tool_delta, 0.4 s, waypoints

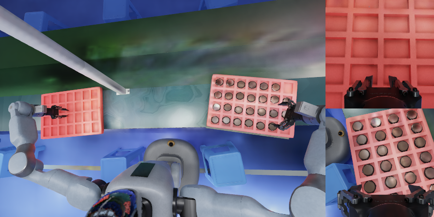R 417 923 69, -24 97 9, 36 0 93, 102. L -884 1073 112, 21 98 2, 9 0 -100, 37. Camera 1148, -17 98 12, 99 17 0

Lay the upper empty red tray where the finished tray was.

R500500500500500500501 L501500519500500500463
